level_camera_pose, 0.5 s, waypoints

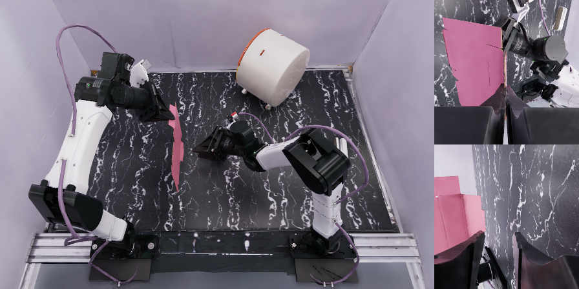R -67 888 504, -82 40 40, 43 90 -1, 34. L -140 668 495, 57 70 42, 77 -64 2, 1. Camera 966, -1 86 51, 100 1 0
R483722376418540540543590499034 L465667374557570542577436502001

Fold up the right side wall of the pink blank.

R473723376418540540544590499035 L465667374557570542577436502000
